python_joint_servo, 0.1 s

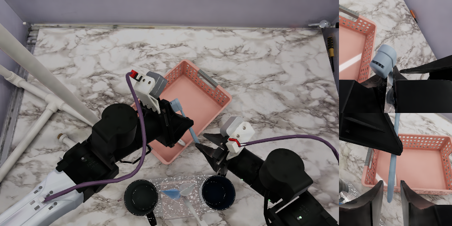R joints 31 60 37 9 -18 -5, 279 -77 210, 62 74 -24, 77 -64 1, 26. L joints -40 86 61 9 12 -36, 320 -34 235, 58 -76 -28, -51 -61 60, 8. Camera 148 0 756, 34 1 -94, 2 -100 0
right.servo_j([0.537, 1.054, 0.638, 0.165, -0.314, -0.095])
right.gripper.move(0.026)
left.servo_j([-0.699, 1.495, 1.057, 0.156, 0.209, -0.624])
left.gripper.move(0.008)

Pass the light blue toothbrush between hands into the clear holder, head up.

right.servo_j([0.409, 0.908, 0.611, -0.046, -0.443, -0.149])
right.gripper.move(0.027)
left.servo_j([-0.705, 1.480, 1.052, 0.183, 0.178, -0.608])
left.gripper.move(0.000)
